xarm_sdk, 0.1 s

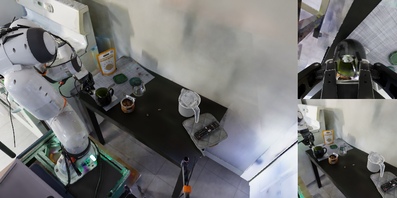R 300 233 129, 13 -22 -97, 86 51 0, 33. Camera -161 -544 1080, 51 38 -78, 60 -80 0
arm.set_servo_cartesian([299.5, 233.4, 129.3, 180.0, 15.0, 120.7])
arm.set_gripper_position(328)

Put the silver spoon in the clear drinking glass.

arm.set_servo_cartesian([292.5, 244.2, 172.6, 179.9, 15.0, 120.7])
arm.set_gripper_position(1)
